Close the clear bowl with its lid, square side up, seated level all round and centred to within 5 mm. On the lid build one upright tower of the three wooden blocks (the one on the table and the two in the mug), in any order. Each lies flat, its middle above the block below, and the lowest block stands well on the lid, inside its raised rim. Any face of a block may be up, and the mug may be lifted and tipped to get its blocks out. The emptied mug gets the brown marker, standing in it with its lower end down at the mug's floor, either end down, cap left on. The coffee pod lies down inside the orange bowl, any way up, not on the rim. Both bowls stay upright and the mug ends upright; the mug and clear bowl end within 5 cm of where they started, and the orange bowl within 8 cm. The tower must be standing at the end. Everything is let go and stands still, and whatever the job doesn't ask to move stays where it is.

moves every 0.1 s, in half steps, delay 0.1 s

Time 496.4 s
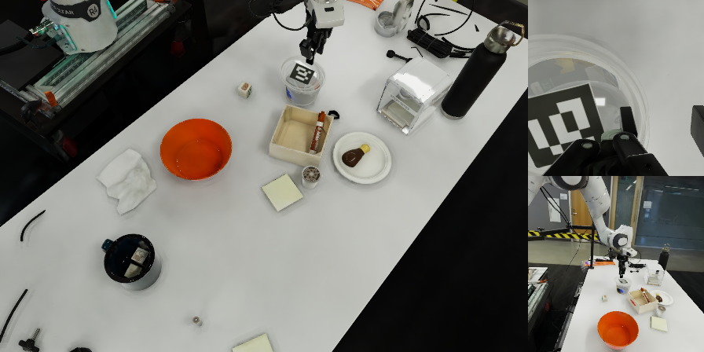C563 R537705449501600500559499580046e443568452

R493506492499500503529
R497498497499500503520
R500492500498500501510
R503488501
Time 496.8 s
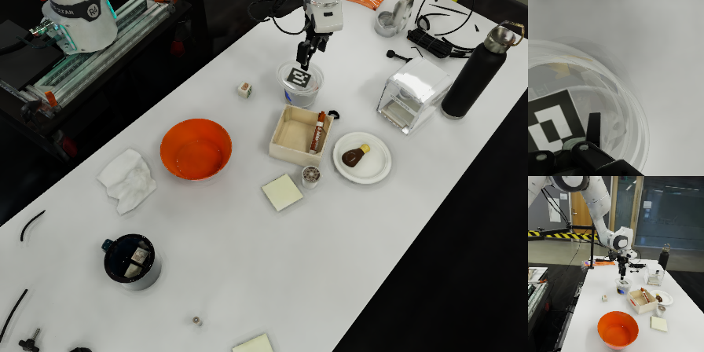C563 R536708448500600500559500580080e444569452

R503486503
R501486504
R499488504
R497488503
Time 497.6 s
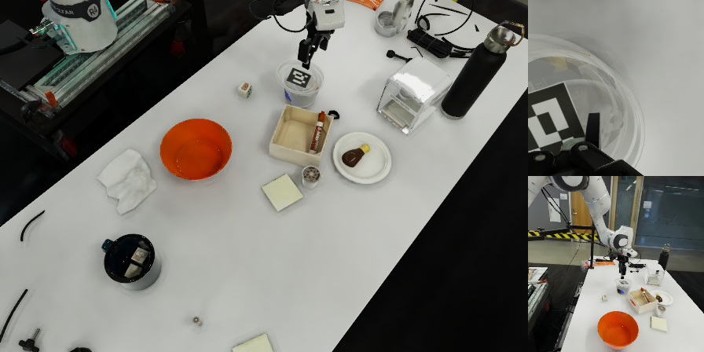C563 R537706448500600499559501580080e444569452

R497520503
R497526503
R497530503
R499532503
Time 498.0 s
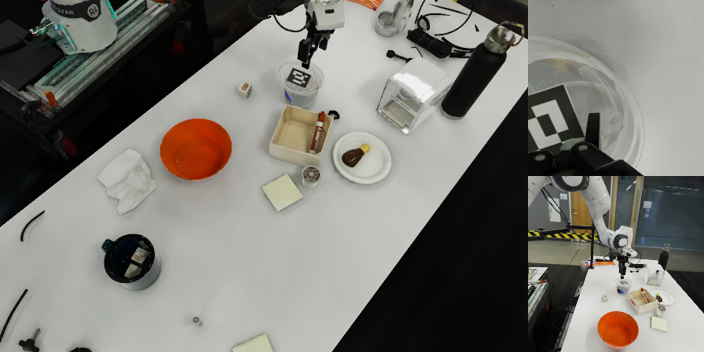C563 R537707448500600499559501580080e444569452

R503528501
R504522501
R506520500
R506520498
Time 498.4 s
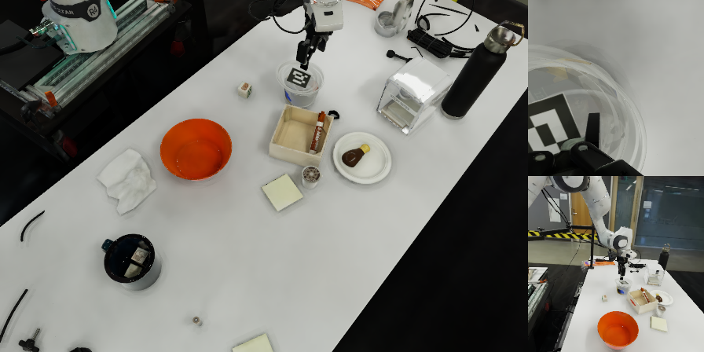C563 R536708449499600499559501580080e444569452

R506520500
R506520500
R506518498
R506518498
R506518498
R506518498
R506518498
R506518500
R506518500
R506518498
R506518498
R506518500
R506496500
R506474500
R502446499
R497420499
R483418495503474501492
R466428495504448505492
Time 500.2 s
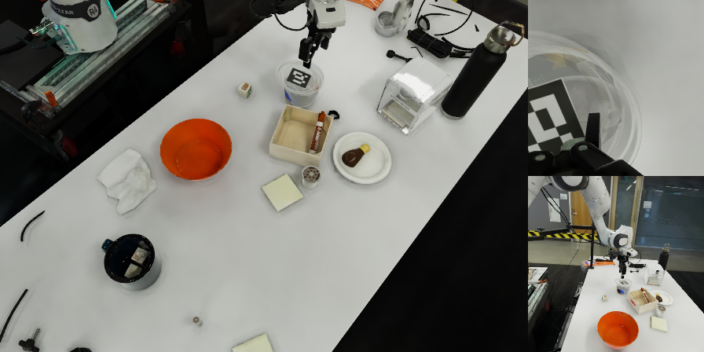C563 R538704448501600498559501581080e443568453

R442448492505416509482
R425466486506392513488
R415474481506378513477
R412476478506370513487
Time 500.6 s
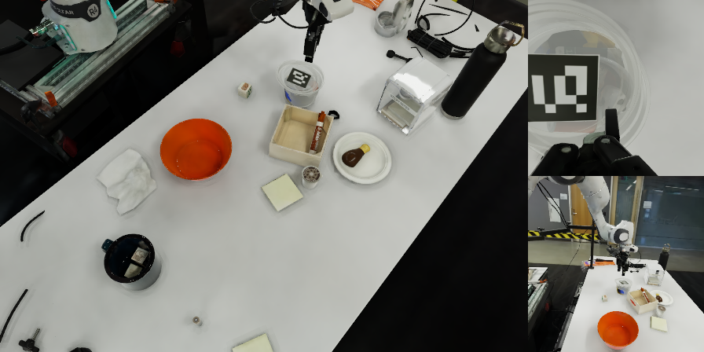C563 R534699447498600499523501597060e439564451

R414474479506372511477
R418472482506376511488
R428470487503394509483
R435470491503408508492
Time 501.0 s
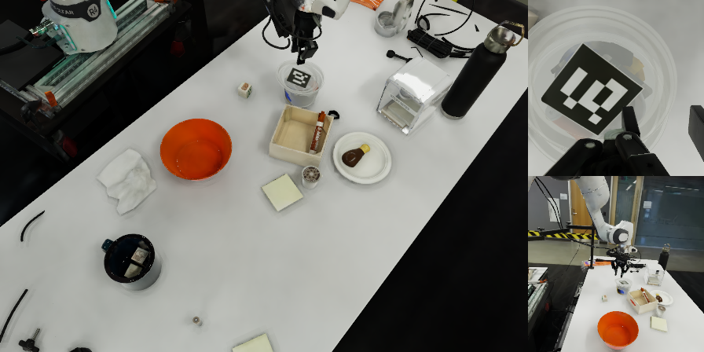C563 R524699443493600499463499593037e434561446

R449472494502434506492
R458474495501454504500
R469476496501472504500
R476478498501482502500
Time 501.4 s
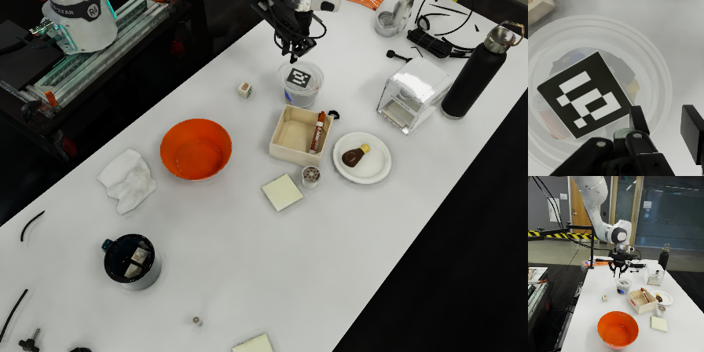C563 R519698442492600497436497577028e431559445

R480480498501488502500
R483480500501490502500
R483480500501492502500
R484480497501494502500
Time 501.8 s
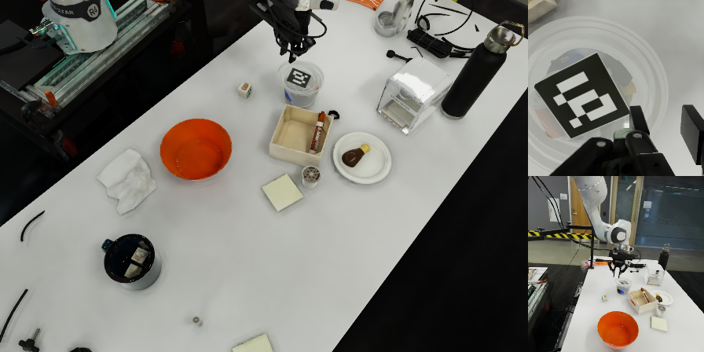C563 R518697442492600497433496574028e431558445

R489486498
R494492500
R497498503
R499502504
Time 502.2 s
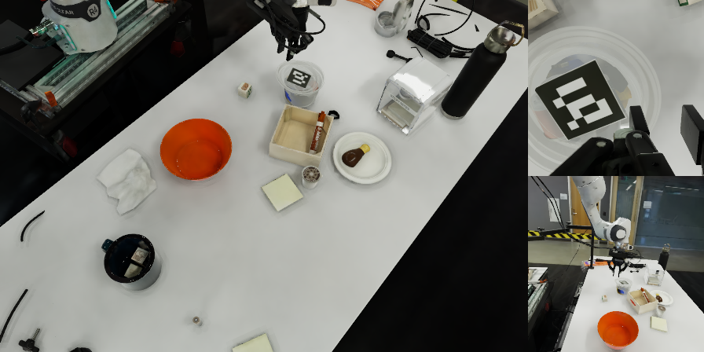C563 R516695441491600496431496572028e428557446

R501504504
R503504503
R505502502
R505502502
R505502502
R504502501
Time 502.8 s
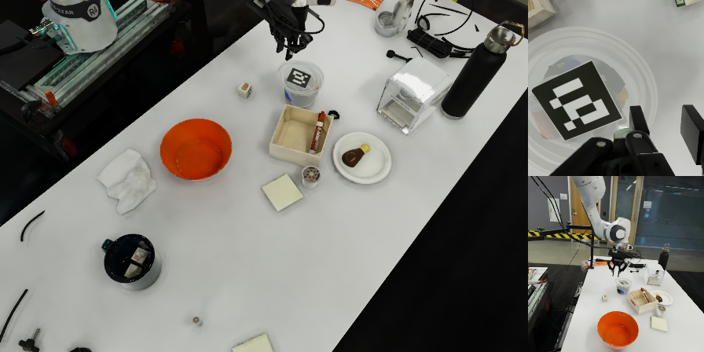C563 R516695442491600497431496572028e428557446

R504502501
R504502501
R504514499497500510500
R504526499494500519500
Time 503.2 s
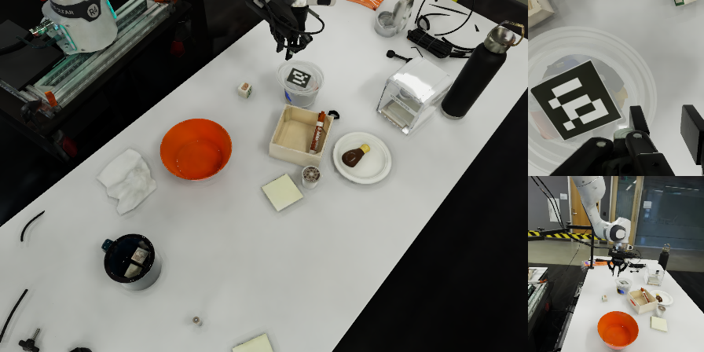C563 R516695442490599497431496573028e429557446

R506540498493500517500
R509550495493500511500
R507550489493502505500
R506546485492502503500
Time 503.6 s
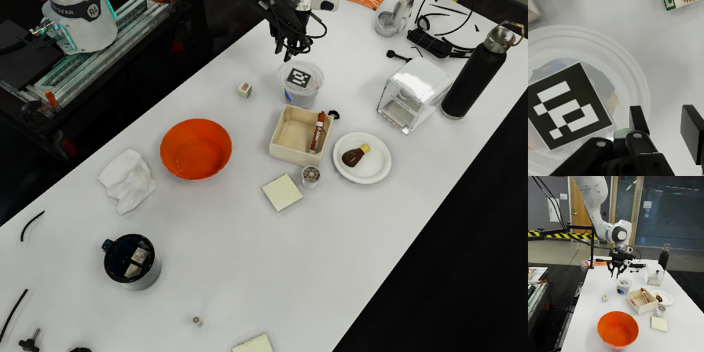C563 R515699443483599497431490572028e432560445

R507530485492502501500
R513518487491502499500
R513510489492502496500
R514508491492504496500
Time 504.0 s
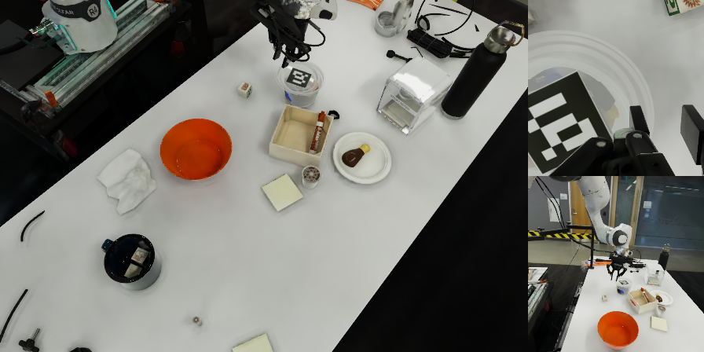C563 R514703443481598497431489571028e434562444

R513506489492504496500
R511506490492502496500
R510508492492502496472
R508506497495502498472
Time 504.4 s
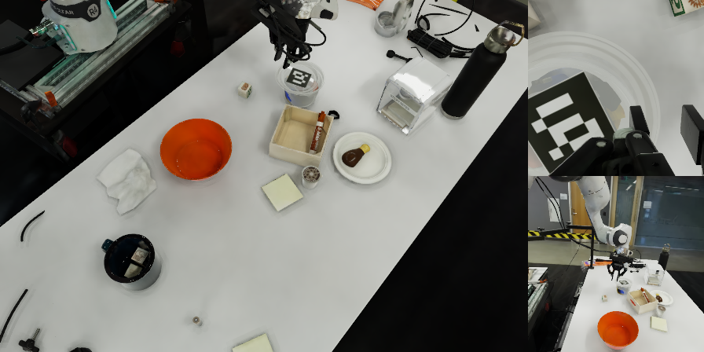C563 R515703442482598495431491572027e435562444

R504506499497502499475
R504502499500500500485
R501502497500500500490
R499502498500500500490
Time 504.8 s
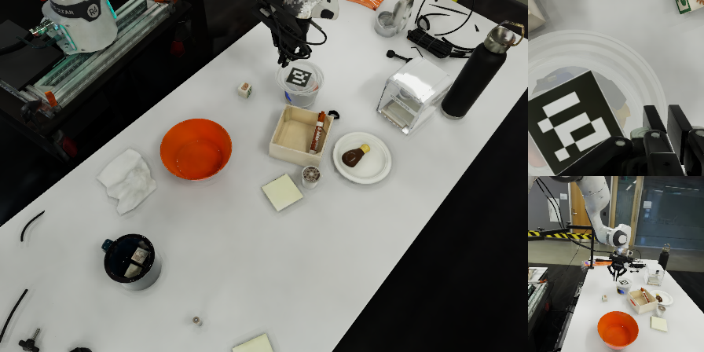C563 R516703442483598494432493573010e435563445

R499502498500500500491
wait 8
R498494501505500490491
R500488500508500480491
R503486503509500476491
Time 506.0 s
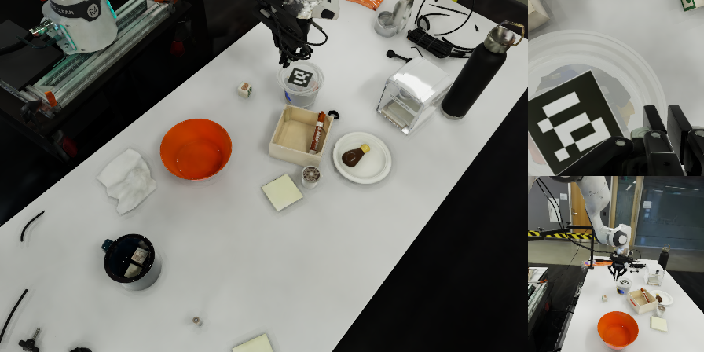C563 R517703441485599494432494573010e435563444

R505484507510498475491
R506484513510496480491
R508486518509496484491
R502488518507496491491
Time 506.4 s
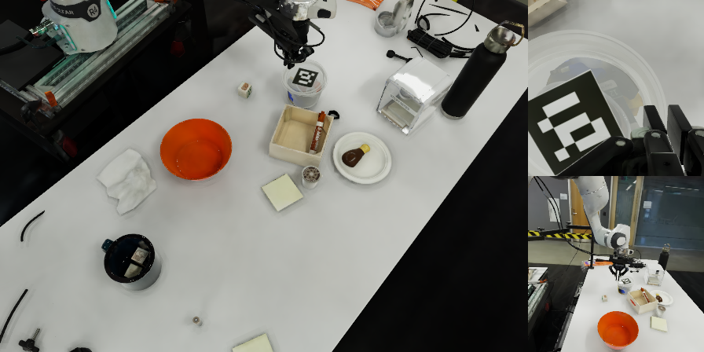C563 R520703440497600496433501574010e433561443

R498488518507496495491
R493488517506496498491
R491488516506496498491
R491488516506496498491
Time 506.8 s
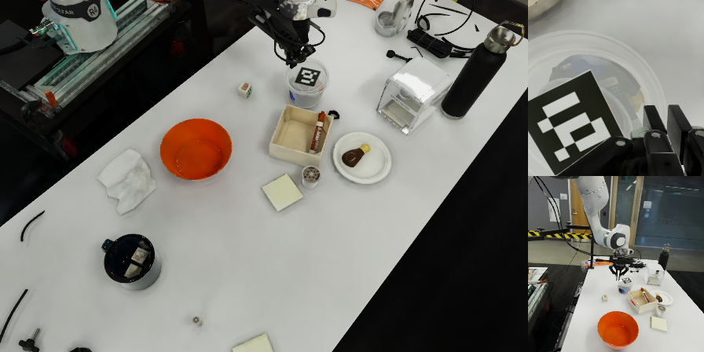C563 R521703440499600497432502574010e432561443

R490490514506496498491
R489490510504496501491
R489490506
R492490503
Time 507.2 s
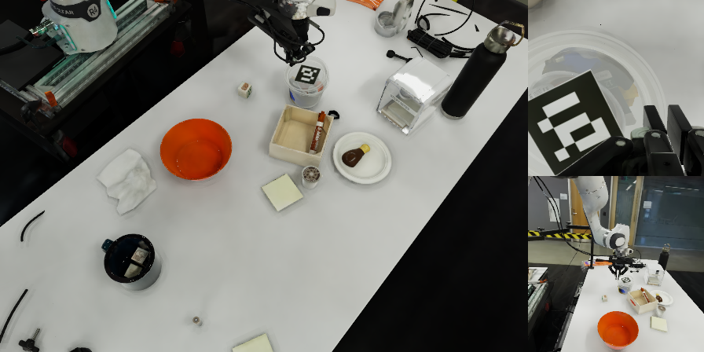C563 R521702442500600499431501573010e432561443

R496492499
R497492497
R499496496
hold
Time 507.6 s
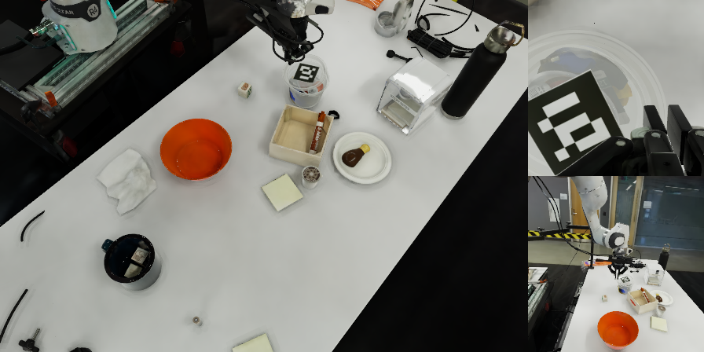C563 R520701443500600500431500572010e431560443

hold
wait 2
R500498500495500510491
R502494499490500520491
R513490500488500525491
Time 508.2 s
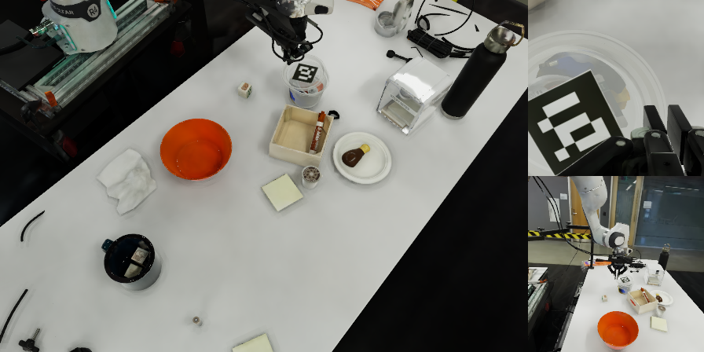C563 R519701442497600499431499572010e431560444

R527490499487502524491
R537500498488504519491
R540512493489504517491
R535520490491504510491
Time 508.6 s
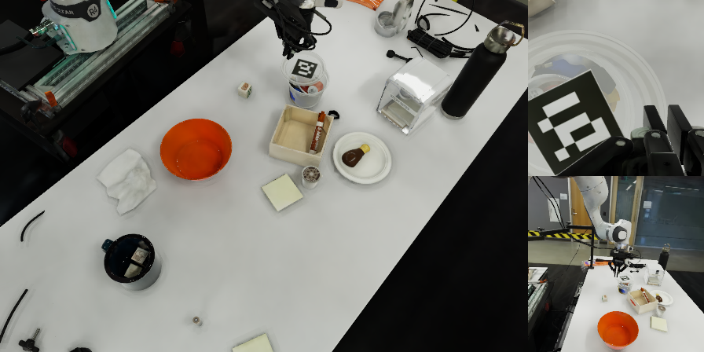C563 R519697444486599495430494571010e433560446

R530524488491504505491
R523522486492504503491
R518518485492504503491
R519516487492504501491
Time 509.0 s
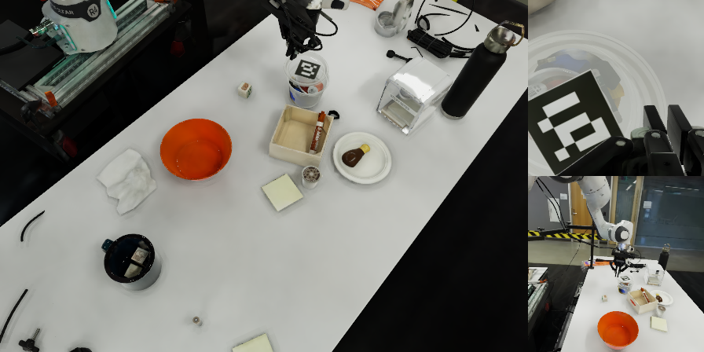C563 R521698444483598495430492571010e436563446

R517514488492504501491
R514512493494504500491
R509510497
R506506498
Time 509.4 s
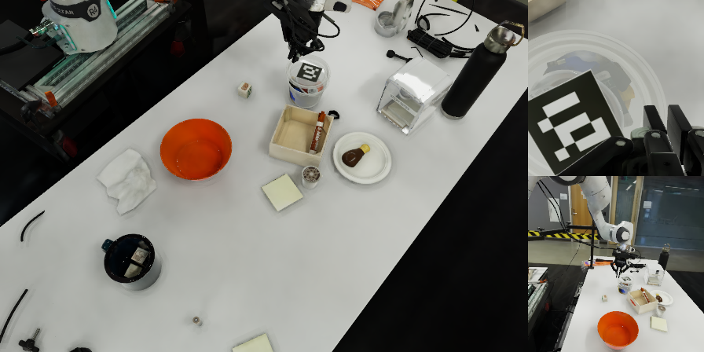C563 R522700442483598492431494572010e437564446

hold
hold
R499496498
R498496501
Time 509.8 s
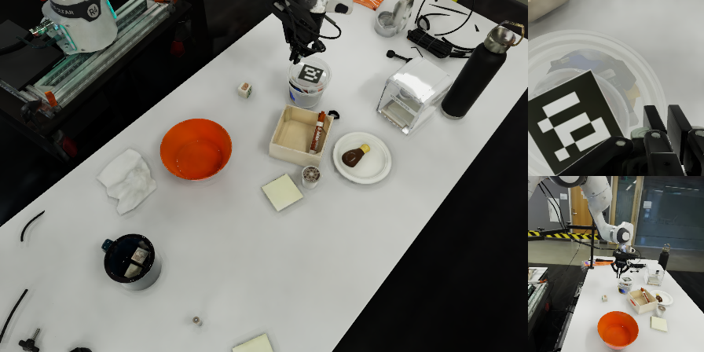C563 R523701442482598492432494573010e438565446

R498496501
R496498501
R496498501
R496498501
R496498501
R496498501
R494506502
R492514503
R492520503
R494526502
R498528501
R501530502
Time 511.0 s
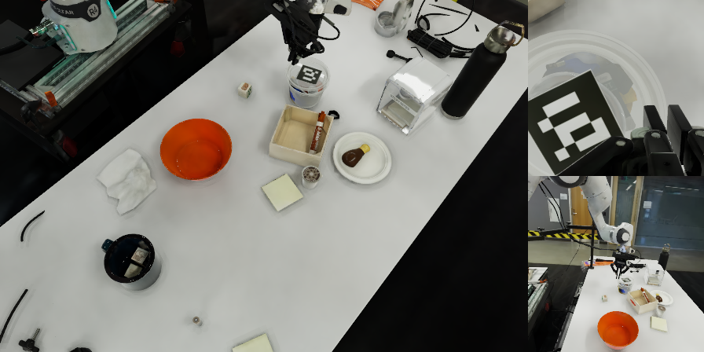C563 R522702442481598491432493573010e439566446

R504526501
R507520502
R509516501
R507516502
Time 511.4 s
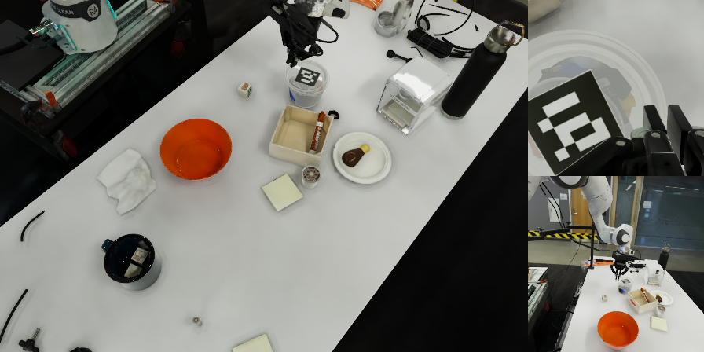C563 R521703442481598491432493573010e439566445

R507516502
R505514502
R503512503
R501508502
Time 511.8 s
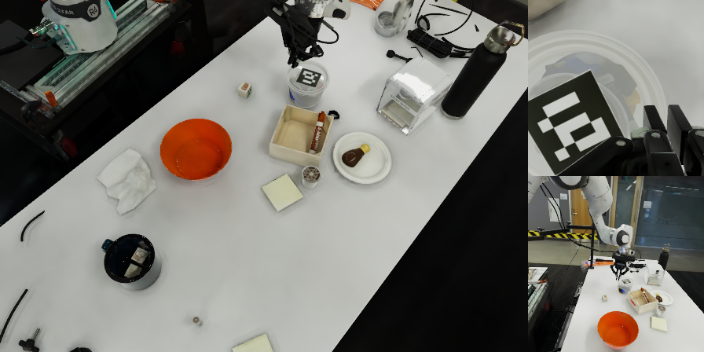C563 R522705442482598491432494573010e440567445

R498504501
R497504499
R497504499
R497502499
R497502499
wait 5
R498502501501500502540
R498502501501500502540
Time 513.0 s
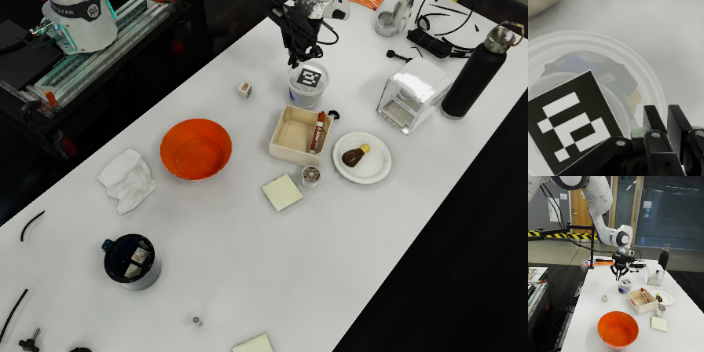C563 R522705442483598492432494573010e440567445

R498502501500500500540
R504494501500500500540
R504492499500500500540
R504492499500500500540
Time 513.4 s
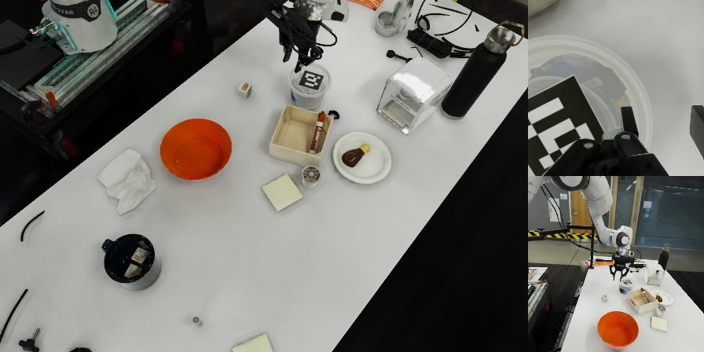C563 R522706442482598492432493573045e440568445

R506492500499500498531
R506490500499500498521
R506490500499500498511
R506490500
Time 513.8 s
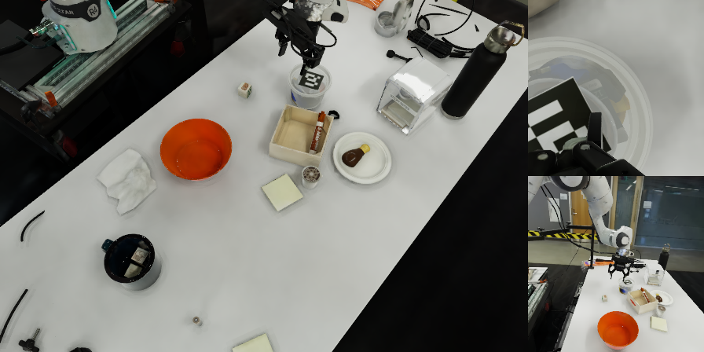C563 R521707442482598492432493573080e440568445

R506490500
R504492501
R501494502
R499494503
